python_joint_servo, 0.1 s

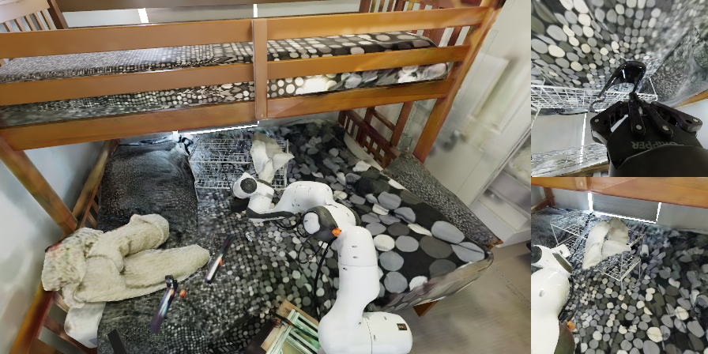R joints 37 50 38 -83 -73 159 60, 799 -322 227, 62 -30 -73, 55 83 12, 5. Camera 73 351 1192, 45 -60 -66, -81 -59 -2
arm.servo_j([0.651, 0.874, 0.658, -1.448, -1.277, 2.777, 1.055])
arm.gripper.move(0.005)

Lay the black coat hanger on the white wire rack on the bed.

arm.servo_j([0.730, 1.078, 0.704, -1.168, -1.171, 2.687, 0.792])
arm.gripper.move(0.000)
